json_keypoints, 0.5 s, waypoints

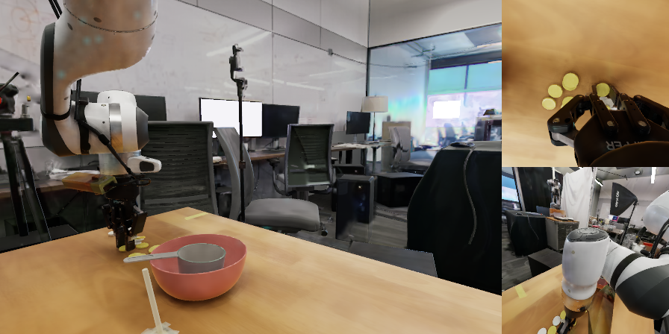R 510 323 15, -2 0 -100, -26 97 0, 27. Camera 260 -366 285, 69 71 -14, 72 -69 -2
{"arm": {"points": [512.2, 323.7, 135.5, 516.0, 300.8, 15.4, 503.9, 346.0, 15.5]}}

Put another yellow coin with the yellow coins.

{"arm": {"points": [525.9, 267.0, 175.5, 528.0, 249.5, 55.4, 522.2, 284.6, 55.5]}}
